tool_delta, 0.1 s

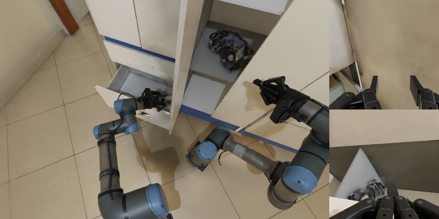R 365 536 358, -48 35 80, -11 -93 35, 1. L 17 887 466, 86 37 35, 38 0 -93, 47. Camera 1301, 0 91 41, 100 0 0

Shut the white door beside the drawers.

R500500500500500500499 L503505509500500500459
